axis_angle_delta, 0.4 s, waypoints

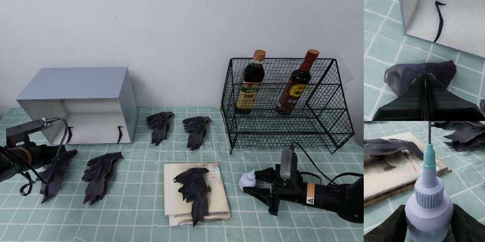R 281 -166 36, 42 82 -40, 90 -44 3, 43. L 364 428 65, 62 14 -77, 33 -94 9, 0. Camera 26 38 561, 69 -2 -72, -2 -100 1

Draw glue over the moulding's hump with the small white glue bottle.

right position: -0.1 0.1 0.0; rotation: 0.13 0.03 0.99 0.5; gripper: 6.4
left position: 0.0 0.0 -0.1; gripper: 2.2
